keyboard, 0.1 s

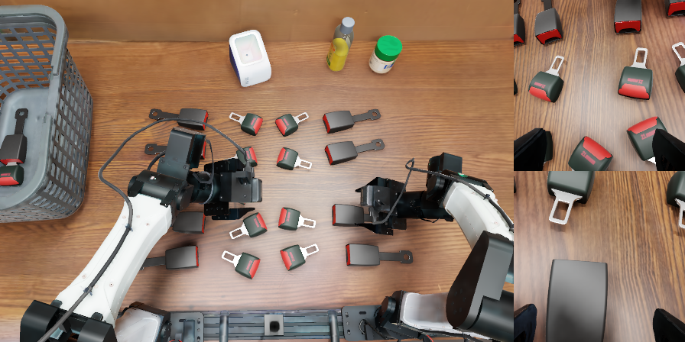R 249 821 220, -68 71 16, 6 -16 98, 72. L -8 729 229, 72 67 17, 2 22 -98, 67. Camera 888, 1 94 35, 100 -1 0

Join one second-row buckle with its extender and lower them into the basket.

L> d12 f7 s1 e2
